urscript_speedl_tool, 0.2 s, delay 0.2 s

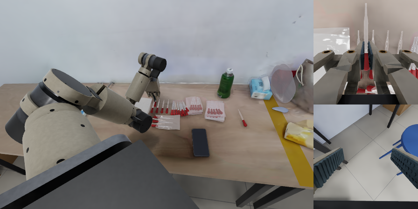R 610 720 -117, 53 74 41, 61 1 -80, 76. L -104 649 658, 2 99 14, 99 0 -15, 6. Base. Head 52 52. Camera 684, -11 72 68, 99 15 0

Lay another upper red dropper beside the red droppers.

speedl(in_tool([0.000, 0.000, 0.000, 0.00, 0.00, 0.00]), a=5) # right
rq_move(0) # right
speedl(in_tool([0.000, -0.003, 0.008, 0.00, 0.00, 0.00]), a=5) # left
rq_move(242) # left
set_base([0.000, 0.000, 0.00])
set_head([0.00, 0.00])
